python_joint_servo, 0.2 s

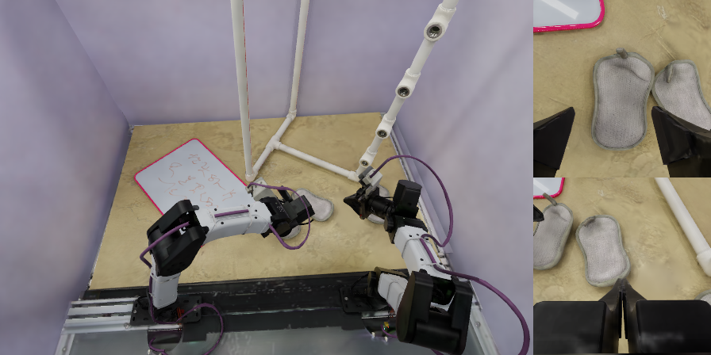R joints -17 57 23 -1 -53 -28, 277 -258 120, 70 62 -36, 66 -76 -2, 0. L joints -65 111 79 -42 -44 -94, 261 -29 73, 70 13 -70, 46 -83 30, 89. Camera -158 10 915, 56 -2 -83, -5 -100 -2
right.servo_j([-0.291, 0.996, 0.399, -0.010, -0.926, -0.496])
right.gripper.move(0.000)
left.servo_j([-1.130, 1.942, 1.371, -0.738, -0.771, -1.642])
left.gripper.move(0.089)

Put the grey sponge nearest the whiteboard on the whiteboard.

left.servo_j([-1.132, 1.953, 1.366, -0.719, -0.776, -1.626])
